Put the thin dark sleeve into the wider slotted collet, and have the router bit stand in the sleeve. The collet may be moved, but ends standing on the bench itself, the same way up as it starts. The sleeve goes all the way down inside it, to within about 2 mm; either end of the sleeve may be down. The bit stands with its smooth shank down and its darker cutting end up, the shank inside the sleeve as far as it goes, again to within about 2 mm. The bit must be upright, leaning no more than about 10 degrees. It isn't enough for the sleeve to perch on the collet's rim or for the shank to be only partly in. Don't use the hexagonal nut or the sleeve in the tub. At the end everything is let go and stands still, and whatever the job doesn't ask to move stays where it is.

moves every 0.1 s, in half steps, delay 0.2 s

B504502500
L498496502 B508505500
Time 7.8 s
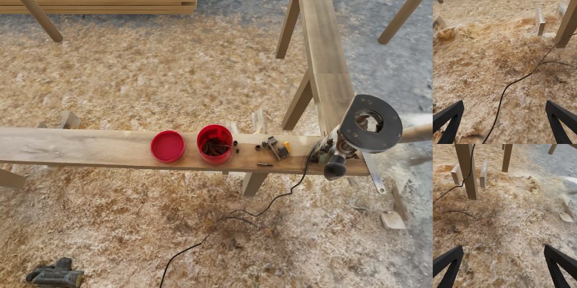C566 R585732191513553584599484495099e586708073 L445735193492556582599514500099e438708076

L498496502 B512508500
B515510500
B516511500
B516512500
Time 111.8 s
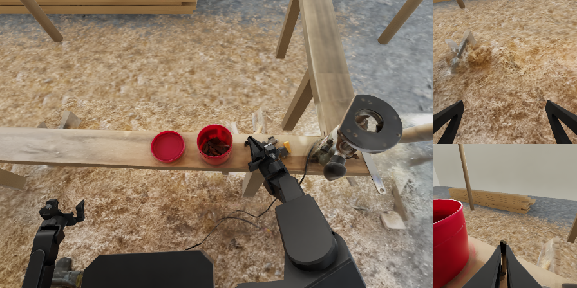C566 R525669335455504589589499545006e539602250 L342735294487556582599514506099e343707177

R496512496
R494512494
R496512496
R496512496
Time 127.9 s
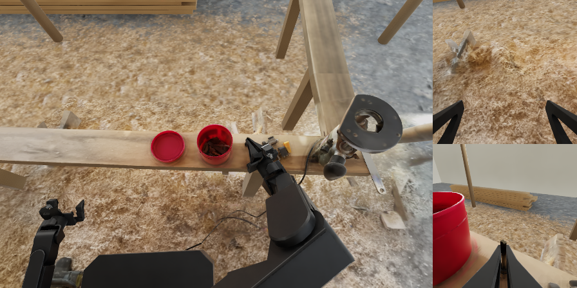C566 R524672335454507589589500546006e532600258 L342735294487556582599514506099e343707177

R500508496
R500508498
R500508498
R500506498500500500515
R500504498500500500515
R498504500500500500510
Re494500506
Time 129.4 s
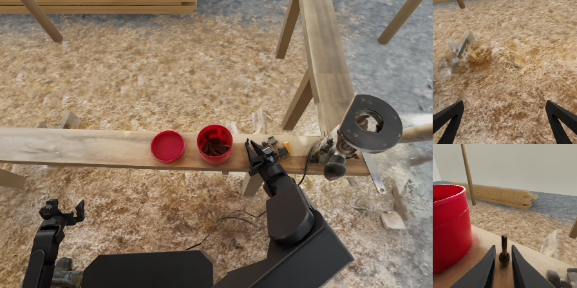C566 R526673330454509588589500546019e533599257 L342735294487556582599514506099e343707177

R507476472
R503482480
R505478474
R510470466
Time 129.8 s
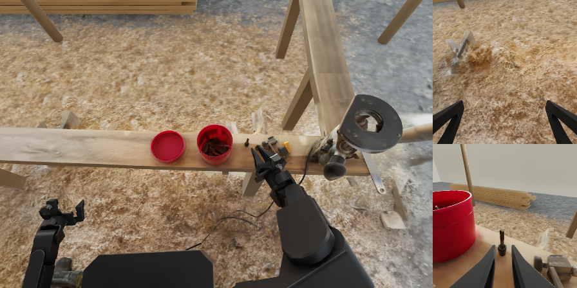C566 R530669325455507589589500545019e537596250 L342735294487556582599514506099e343707177

R509472476
R500486490e513494477
R492496496
R492490498
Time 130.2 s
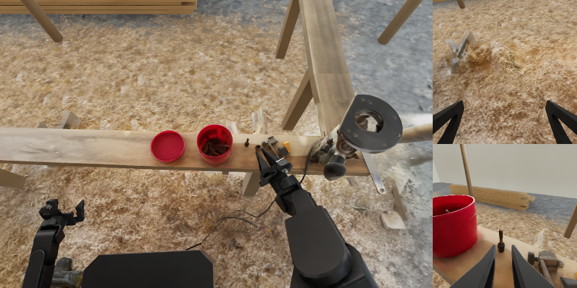C566 R532667322455508589589499545019e540594246 L342735294487556582599514506099e343707177

R488486501
R488486501
R492488502
R498492502
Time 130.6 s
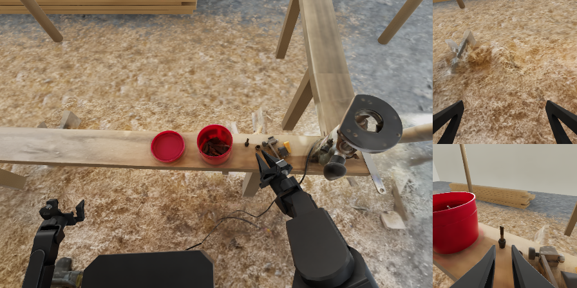C566 R531667321455508589589500546019e540594245 L342735294487556582599514506099e343707177

hold
hold
hold
hold
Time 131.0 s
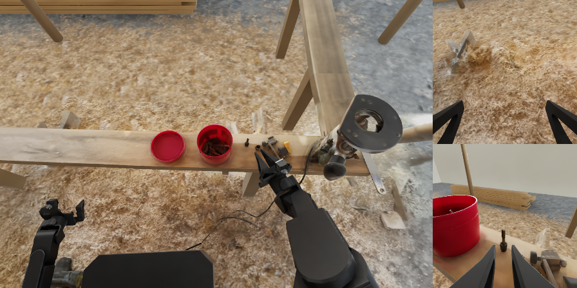C566 R531666321455507589589500546019e540594244 L342735294487556582599514506099e343707177

hold
hold
hold
hold
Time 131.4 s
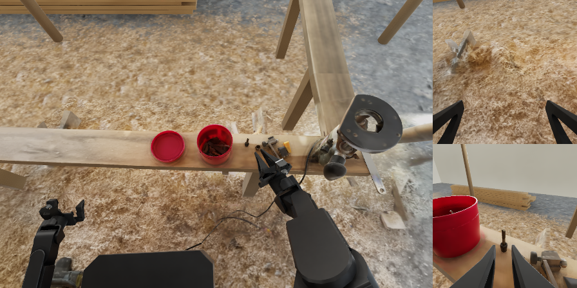C566 R531666321454507589589500546019e540593244 L342735294487556582599514506099e343707177

hold
hold
hold
hold
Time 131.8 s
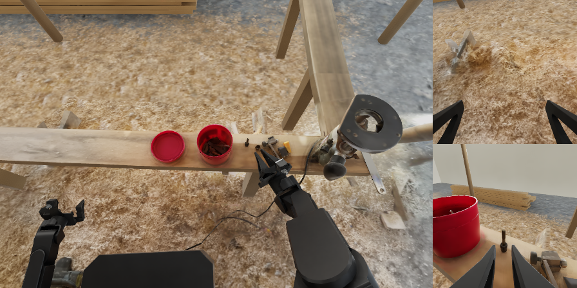C566 R531666321454507589589500546019e540593244 L342735294487556582599514506099e343707177

hold
hold
hold
hold
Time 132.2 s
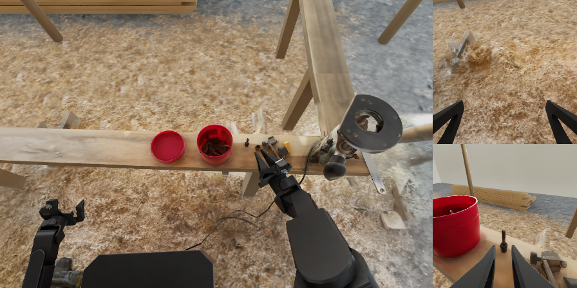C566 R531666321454507589589500546019e540593244 L342735294487556582599514506099e343707177

done
